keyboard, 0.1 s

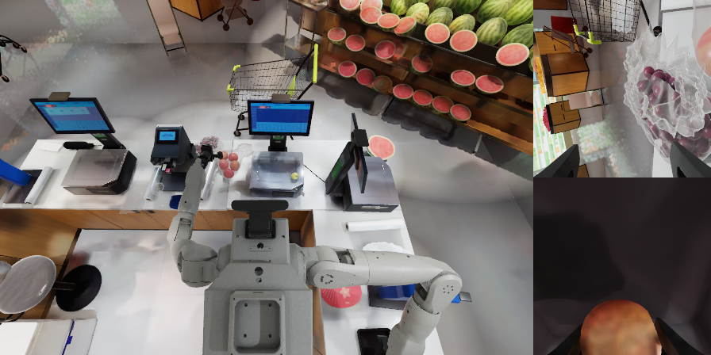R 558 1418 -268, 5 96 -26, 100 -6 -5, 43. L -387 1253 916, 9 46 88, -2 89 -46, 59. Camera 1471, -1 88 48, 100 1 0

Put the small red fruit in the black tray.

R> f4 x11
